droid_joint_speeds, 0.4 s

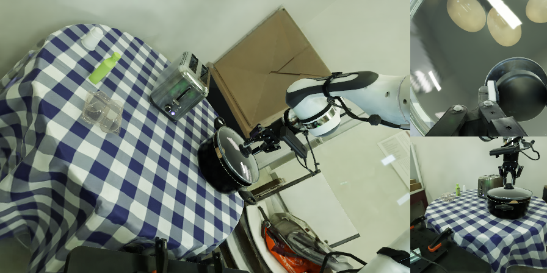R joints 7 23 -32 -115 16 135 -21, 555 -235 176, 0 0 -100, 22 98 0, 46. Camera 6 495 508, 63 -63 -45, -14 -67 73

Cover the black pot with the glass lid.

[0.00, 0.06, 0.02, -0.02, 0.05, 0.07, -0.03, 0.71]
